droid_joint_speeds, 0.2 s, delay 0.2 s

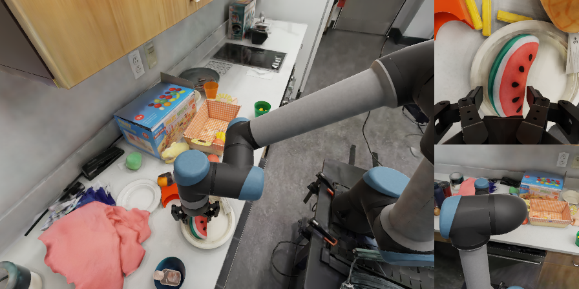R joints -165 -72 108 -128 -90 77, 498 276 49, 3 1 -100, -88 -48 -3, 60. Camera 342 486 685, 26 -62 -74, -92 -39 0

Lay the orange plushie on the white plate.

[-0.12, 0.24, -0.44, 0.32, -0.59, -0.08, 0.17]
